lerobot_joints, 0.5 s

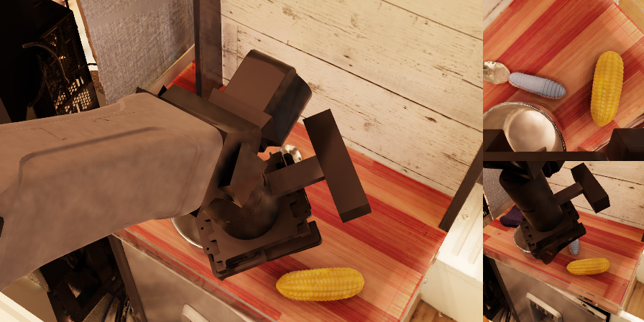R joints 1 87 48 -32 6 41, 286 13 38, 34 -11 -94, -64 -76 -15, 37. Camera 43 -160 608, 49 32 -81, 55 -83 0
{"j1.pos": 0.6, "j2.pos": 86.8, "j3.pos": 48.3, "j4.pos": -31.8, "j5.pos": 6.1, "j6.pos": 41.2, "grip.pos": 50}

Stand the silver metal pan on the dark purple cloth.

{"j1.pos": 0.5, "j2.pos": 87.1, "j3.pos": 48.0, "j4.pos": -30.9, "j5.pos": 6.1, "j6.pos": 40.5, "grip.pos": 0}
